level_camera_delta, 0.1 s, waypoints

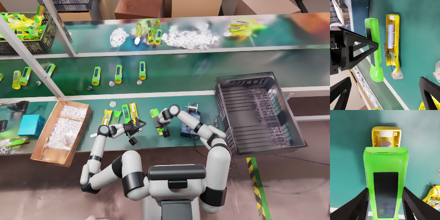R -41 1220 575, -13 97 23, -93 -3 -37, 40. L -160 1174 531, 73 58 35, -58 81 -12, 86. Camera 1303, -1 87 48, 100 1 0

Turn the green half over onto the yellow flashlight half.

R500508499500499498460 L498501501500500500502
